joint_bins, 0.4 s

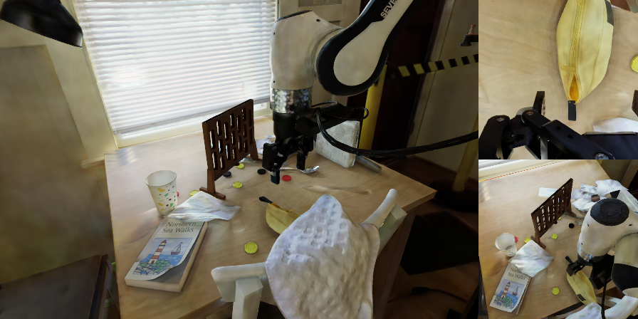R joints 12 22 17 -126 -10 146 43, 486 273 155, -1 1 -100, 10 100 1, 88. Camera 169 731 501, 64 -60 -47, -71 -70 -6

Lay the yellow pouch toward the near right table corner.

132 140 124 134 125 134 130 255
